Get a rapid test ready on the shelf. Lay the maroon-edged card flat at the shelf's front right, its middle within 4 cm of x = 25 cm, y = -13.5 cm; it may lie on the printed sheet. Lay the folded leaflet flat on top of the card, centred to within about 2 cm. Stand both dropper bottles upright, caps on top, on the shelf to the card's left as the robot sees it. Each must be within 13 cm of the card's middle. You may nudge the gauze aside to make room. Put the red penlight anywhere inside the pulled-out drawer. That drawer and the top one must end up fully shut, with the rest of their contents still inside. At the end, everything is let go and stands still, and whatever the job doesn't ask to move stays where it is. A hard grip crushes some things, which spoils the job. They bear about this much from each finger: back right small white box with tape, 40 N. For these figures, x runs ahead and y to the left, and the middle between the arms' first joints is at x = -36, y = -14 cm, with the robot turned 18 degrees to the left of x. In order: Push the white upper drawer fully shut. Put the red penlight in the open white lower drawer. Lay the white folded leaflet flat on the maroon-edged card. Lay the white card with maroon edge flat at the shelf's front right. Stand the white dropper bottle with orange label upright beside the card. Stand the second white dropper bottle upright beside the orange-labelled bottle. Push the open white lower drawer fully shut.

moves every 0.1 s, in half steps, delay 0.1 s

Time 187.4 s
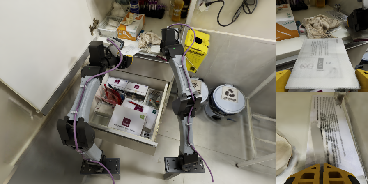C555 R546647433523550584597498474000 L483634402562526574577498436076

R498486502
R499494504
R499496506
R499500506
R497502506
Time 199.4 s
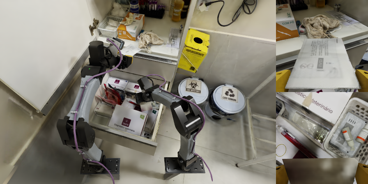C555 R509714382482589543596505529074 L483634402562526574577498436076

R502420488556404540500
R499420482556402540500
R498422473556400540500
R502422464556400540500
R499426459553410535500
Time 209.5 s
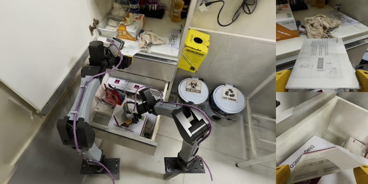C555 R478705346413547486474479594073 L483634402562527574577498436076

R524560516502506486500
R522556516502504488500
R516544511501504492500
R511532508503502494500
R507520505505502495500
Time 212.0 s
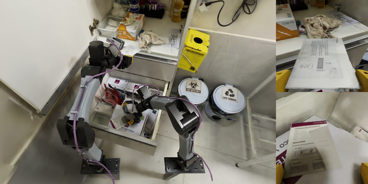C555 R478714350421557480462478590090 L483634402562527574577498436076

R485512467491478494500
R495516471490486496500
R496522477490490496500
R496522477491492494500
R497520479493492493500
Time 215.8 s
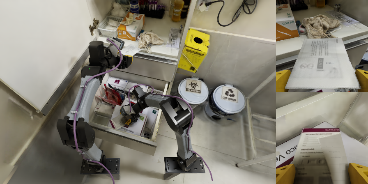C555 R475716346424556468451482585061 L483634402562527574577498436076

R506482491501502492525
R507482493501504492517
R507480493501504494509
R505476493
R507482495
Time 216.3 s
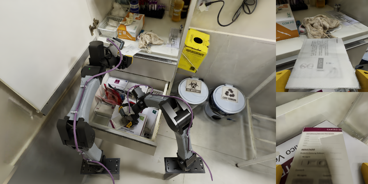C555 R474717346425559469450482585092 L483634402562527574577498436076

R507488495
R505494497
R505500497
R504506499
R504510501
R504510501
R504510499
R504510499
R506510499
R507512497
R507510497
R505510497
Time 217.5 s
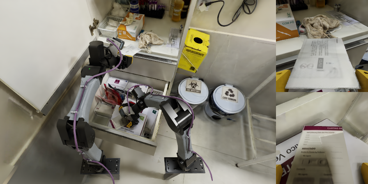C555 R475717346426560470450481585092 L483634402562527574577498436076

R502508498
R502508500
R502508500
R502508500
R502506500
R502506500
R502506502496502497500
R502506502494504497500
R502506502494504497500
R502506502
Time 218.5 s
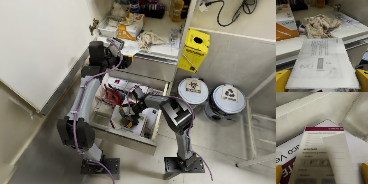C555 R475717345426559469451483585092 L483634402562527574577498436076

R502506502497502495495
R502506502497502495495
R501506504497502495494
R501506504499502496494
R501506504499502496494
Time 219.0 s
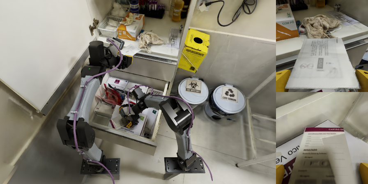C555 R475717345425558468451483585086 L483634402562527574577498436076

R501506506499504494494
R501504504499502496494
R501504504499502496494
R503504505499502496494
R503504505499502494494
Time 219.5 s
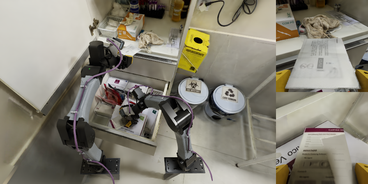C555 R474717345425558468451483585076 L483634402562527574577498436076

R503504505499502494494
R503504505499502494495
R503504505499502494495
R503504505499502494507
R503504505
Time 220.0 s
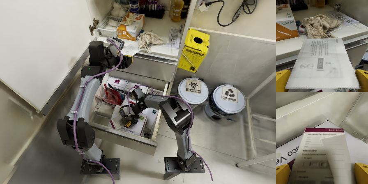C555 R474717345425558468451483585074 L483634402562527574577498436076

R503504505499502494500
R503504505499502494500
R503504505499502494500
R503504505
R503504505
R503504505499502494500
R503494507499502494500
R505486507
R508464512499504496500
R512442514501506496500
R526416525498518500500
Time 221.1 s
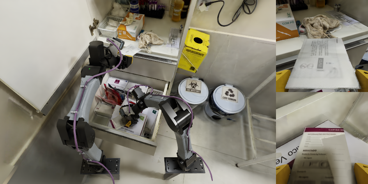C555 R475717345426559468451485586074 L483634402562527574577498436076

R539390535497530504500
R558364550496556512500
R570348552494572521500
R572344553493582527500
R566342568497586532500
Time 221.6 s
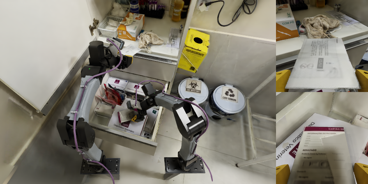C555 R488706351421560486479494598074 L483634402562527574577498436076

R561342573501588533500
R561342573503588531500
R555342570507590530500
R555342570512592526500
R554346566516594523500
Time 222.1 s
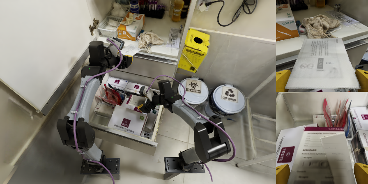C555 R502688362422555530537501593074 L483634402562527574577498436076

R554348564519596521500
R551350561523594518500
R541342556528592517500
R542328554532590516500
R549324549534592514500
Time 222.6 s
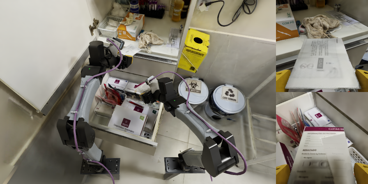C555 R511676372452556568581499558074 L483634402562526574577498436076

R557330546532594514500
R560342543530596513500
R565360547527598511500
R569368548525598510500
R572378555525590508500
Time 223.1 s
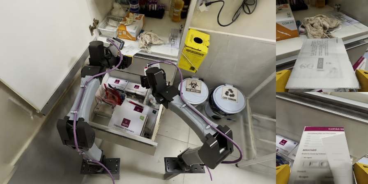C555 R518656384498547588600493506074 L483634402562527574577498436076

R570386556525582508500
R567404562523568508500
R564418568521558508500
R567432570519548505500
R559436569517540505500
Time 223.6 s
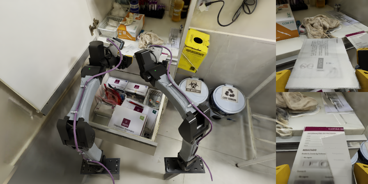C555 R526647401537541583592493462074 L483634402562526574577498436076

R544440550517530505500
R533440534517522505500
R524442512515514505500
R520440501515510505500
R515442494515508505500
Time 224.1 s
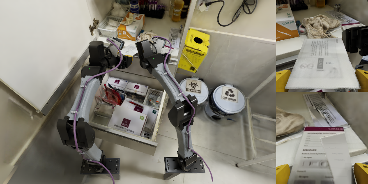C555 R531646414550539577585492448074 L483634402562526574577498436076

R514444490515506505500
R510446489515504507500
R510446489515504507500
R510446491515504507500
R508444491517504507500
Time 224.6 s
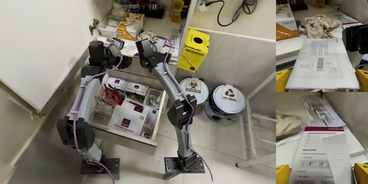C555 R532645414552539576584492447074 L483634402562526574577498436076

R507452493515504507500
R505468493510502504500
R503474494508500503500
R503480494506500503500
R503482494506500503500
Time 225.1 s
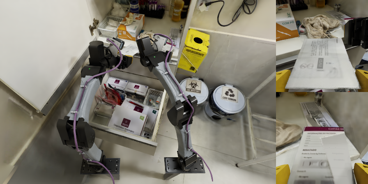C555 R533641414553536577584495445074 L483634402562526574577498436076

R503482496506500503500
R503482496
R503482496
R503482496
R501484496
R501486496
R500492498
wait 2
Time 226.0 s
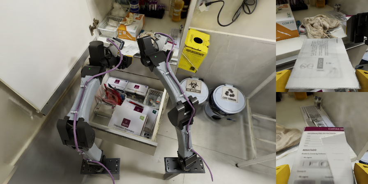C555 R533639413552535578584498445074 L483634402562526574577498436076

R498504502
R498504502
R500504502
R500504502
R498504502
R511514518
R523522534496500501500
R529534545492500501500
R522544550490496500500
R502562549484492497500
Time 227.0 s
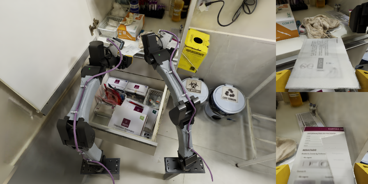C555 R538635415553533578582503443074 L483634402562526574577498436076

R502576547481494495500
R503576545481494495500
R502570539483494495500
R499560532485494495500
R497554528487496494500
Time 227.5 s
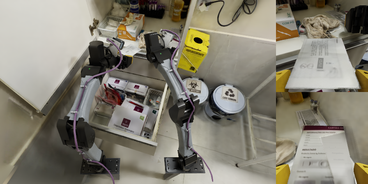C555 R540639419552535578583503444074 L483634402562526574577498436076

R496560526485496493500
R496566524483496495500
R496572524481496495500
R494576523478496496500
R494580523478496496500
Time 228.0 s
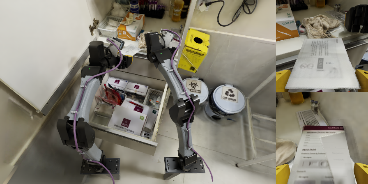C555 R540639419551535578583504444074 L483634402562526574577498436076

R494584521476496498500
R495580519478496498500
R493576517478496496500
R493574517478496496500
R493574517478496496500
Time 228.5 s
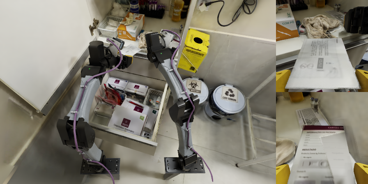C555 R540640420551537578583504444074 L483634402562526574577498436076

R493574517478496496500
R493574517479496494500
R492566513481496495500
R493544507486496498500
R492522501492498499500
R494510499
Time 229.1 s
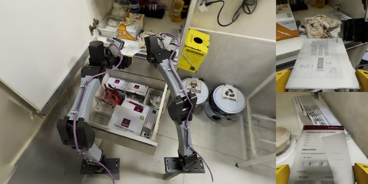C555 R540648422551542575583499444074 L483634402562526574577498436076

R496508499
R496508499
R496508499
R496508499
R496508499
R496508499
R498508500
R500506500
R500506502
R498506502
R498506502
R500506502
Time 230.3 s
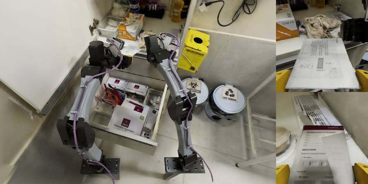C555 R540648422551542575583499444074 L483634402562526574577498436076

R500506502
R500506502
R498506500
R500504500498500500514
R500504500498498500513
R500504502498498500508
hold
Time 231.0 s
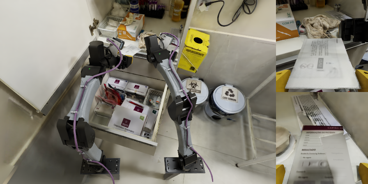C555 R540648422551542575583499444086 L483634402562526574577498436076

R494500497
R493494495498498498500
R487486484
R480476472500498498500
R462474449498496500500
R444470426494494499500
R414504410478472498495
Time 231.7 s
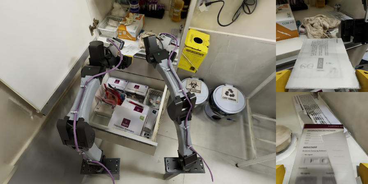C555 R538648421552542575582499443086 L483634402562526574577498436076

R397538402464452498495
R402582406450436498494
R405612423446428497494
R424594443459432505494
R435566453471432513494 L504498499
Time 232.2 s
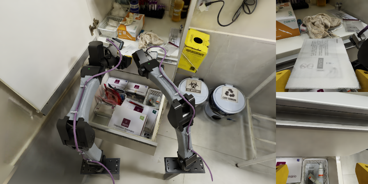C555 R522673405533567566594479474077 L481635402561527575578498437076

R436552469483434519494 L506496499
R442546484488436524494 L506496499
R455548503494440525494
R467554515496442524494
R485564526500448522494
